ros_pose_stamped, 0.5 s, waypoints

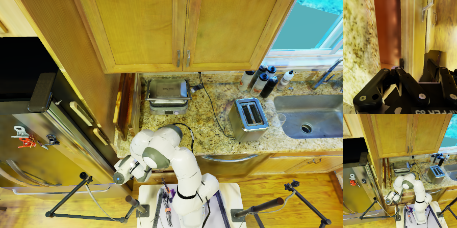R 377 -255 -52, -9 -45 -89, 4 89 -45, 45. Camera 126 175 1414, -1 -51 -86, -100 3 0
pose: {position: {x: 0.3769, y: -0.2553, z: -0.0521}, orientation: {x: -0.030, y: -0.972, z: 0.231, w: 0.039}}
gripper: {position: 0.0445}

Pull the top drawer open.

pose: {position: {x: 0.3778, y: -0.2526, z: -0.0508}, orientation: {x: -0.027, y: -0.977, z: 0.210, w: 0.027}}
gripper: {position: 0.0439}
